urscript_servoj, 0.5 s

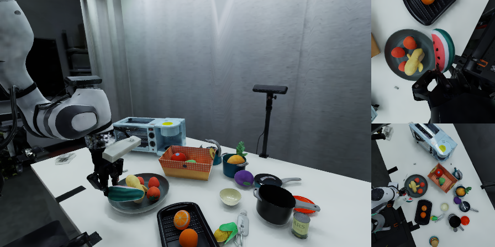R joints -20 -8 48 -162 11 158 -91, 336 150 124, 2 -1 -100, -95 -32 -1, 37. Camera 110 -418 499, 71 65 -27, 66 -75 -5
servoj([-0.3481, -0.1424, 0.8305, -2.8333, 0.1969, 2.7508, -1.5969])
rq_move(148)

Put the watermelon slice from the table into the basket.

servoj([-0.5131, -0.0155, 0.8654, -2.6357, -0.1162, 2.6565, -1.2168])
rq_move(254)
